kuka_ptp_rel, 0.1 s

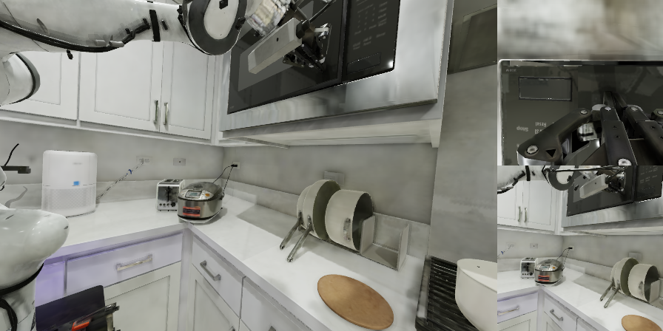R joints 50 -24 -72 -85 7 150 -33, 570 -416 636, 95 -16 -26, 17 99 0, 0. Camera 137 -624 380, 69 72 -3, 72 -69 7

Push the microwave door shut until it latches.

PTP_REL {A1 0.90, A2 0.16, A3 -0.83, A4 0.41, A5 0.06, A6 -0.03, A7 0.00}
GRIP(0.2)
